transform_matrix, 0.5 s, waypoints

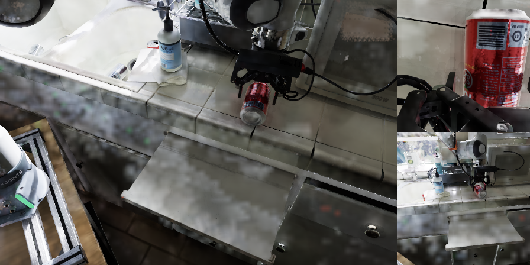R 635 -185 32, -9 -5 -99, -67 74 3, 88. Camera 189 -609 585, 35 56 -75, 85 -53 0
matrix: -0.737 -0.670 -0.091 0.635 -0.669 0.742 -0.048 -0.185 0.100 0.025 -0.995 0.032; gripper: 0.088

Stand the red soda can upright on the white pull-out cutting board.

matrix: -0.758 -0.649 -0.065 0.636 -0.647 0.761 -0.054 -0.187 0.085 0.001 -0.996 0.031; gripper: 0.064
